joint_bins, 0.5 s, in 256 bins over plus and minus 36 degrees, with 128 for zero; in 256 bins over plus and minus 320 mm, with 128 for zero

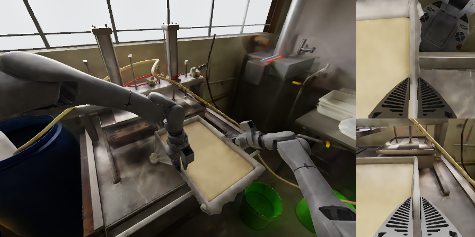R joints -36 -22 4 -79 -4 -32 48, 695 -264 103, 70 44 -57, 52 -85 -2, 18. L joints -45 26 120 -97 -8 7 -55, 470 5 109, 1 -12 -99, -50 86 -11, 19. Base. Camera 52 25 712, 81 0 -59, 0 -100 0

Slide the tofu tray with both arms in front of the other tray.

138 124 128 147 129 138 132 34 132 116 123 145 126 124 125 36 128 128 128
